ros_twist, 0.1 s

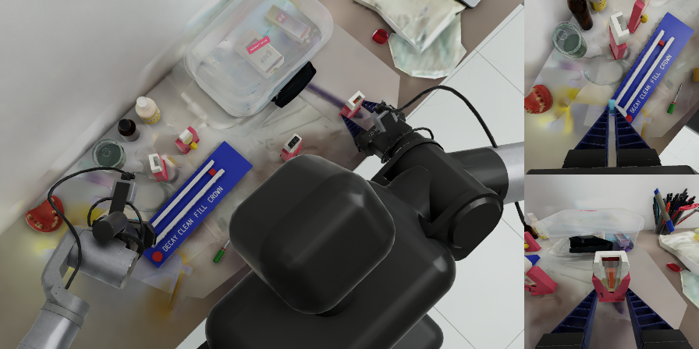R 218 -366 47, 93 -1 -38, -1 -100 0, 48. L 346 151 95, 21 -27 -94, -79 -61 0, 11. Camera 55 67 1439, 14 -13 -98, -69 -72 0

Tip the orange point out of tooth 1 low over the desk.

right_twist: {linear: {x: 0.096, y: -0.143, z: 0.006}, angular: {x: -0.04, y: 0.03, z: -0.27}}
right_gripper: {position: 0.005}
left_twist: {linear: {x: 0.082, y: 0.166, z: -0.030}, angular: {x: 0.10, y: -0.01, z: 0.23}}
left_gripper: {position: 0.000}
